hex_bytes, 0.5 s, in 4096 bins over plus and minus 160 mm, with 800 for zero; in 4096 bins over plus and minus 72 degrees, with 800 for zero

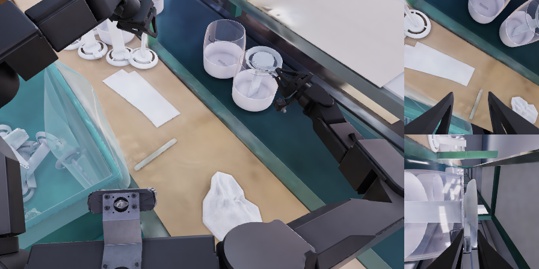R 253 605 693, -64 -8 77, 4 -100 -7, 17. L -132 463 679, 32 90 29, 90 -19 -39, 44. Camera 778, 2 80 60, 100 -3 0

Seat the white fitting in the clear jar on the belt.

7B17DE83A828808831FFF8008008008008008008D0
